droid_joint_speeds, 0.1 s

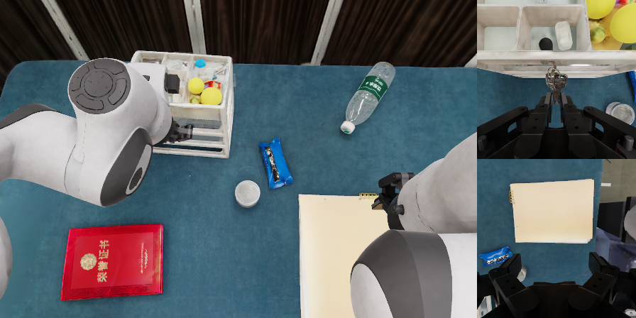R joints 1 -41 0 -153 0 112 46, 329 -243 321, -1 1 -100, -100 1 1, 85. L joints 5 5 -19 -135 8 154 -60, 552 115 196, 25 -3 -97, -9 -100 1, 10. Camera 246 -31 858, 36 0 -93, -1 -100 -1

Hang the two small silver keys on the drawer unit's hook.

[0.00, 0.00, 0.00, 0.00, 0.00, 0.00, 0.00, 0.00, -0.01, 0.00, 0.01, 0.00, 0.00, 0.00, 0.00, 1.00]
